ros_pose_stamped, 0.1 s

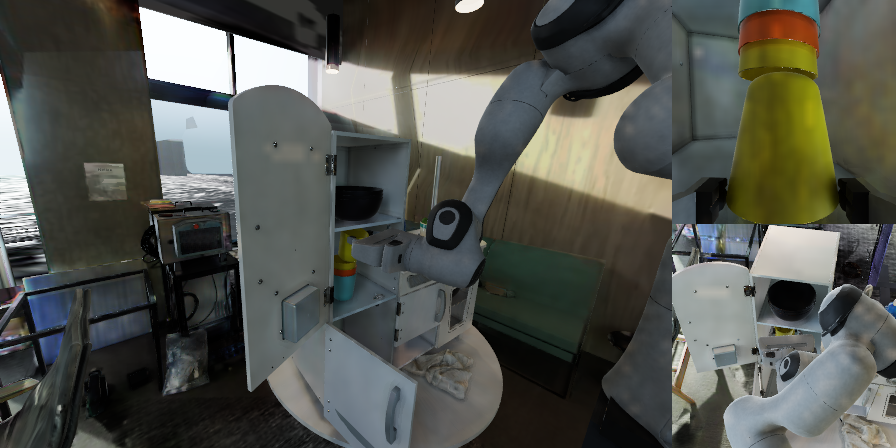R 541 33 568, 97 22 7, -22 98 0, 72. Camera 63 485 755, 77 -59 -23, -60 -80 2
pose: {position: {x: 0.5405, y: 0.0330, z: 0.5682}, orientation: {x: -0.076, y: 0.679, z: 0.082, w: 0.726}}
gripper: {position: 0.0719}

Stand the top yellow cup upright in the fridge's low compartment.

pose: {position: {x: 0.4879, y: 0.0203, z: 0.5668}, orientation: {x: -0.075, y: 0.689, z: 0.077, w: 0.717}}
gripper: {position: 0.0690}
